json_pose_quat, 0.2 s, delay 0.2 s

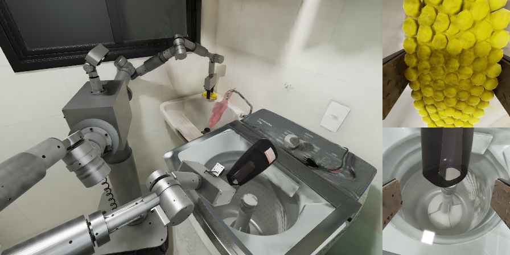R 414 -409 152, 67 42 -62, 56 -83 4, 78. L 586 546 13, 0 -1 -100, 55 83 -1, 62. Camera 248 -797 645, 11 82 -56, 99 -14 0
{"right": {"position": [0.414, -0.409, 0.152], "rotation": [0.111, -0.857, -0.269, -0.424], "gripper": 0.078}, "left": {"position": [0.586, 0.546, 0.013], "rotation": [0.001, -0.288, -0.958, 0.004], "gripper": 0.062}}

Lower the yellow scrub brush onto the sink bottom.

{"right": {"rotation": [0.111, -0.858, -0.268, -0.424]}, "left": {"position": [0.591, 0.547, 0.025], "rotation": [-0.009, -0.412, -0.911, -0.009], "gripper": 0.055}}
